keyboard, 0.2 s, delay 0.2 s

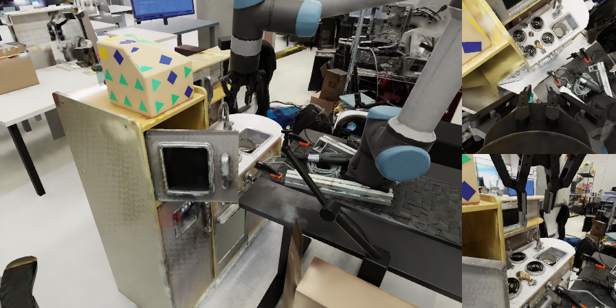R 28 344 816, -5 97 23, 93 -3 36, 33. Camera 869, 0 54 84, 100 0 0

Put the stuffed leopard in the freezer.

> d16 f5 w20 q3
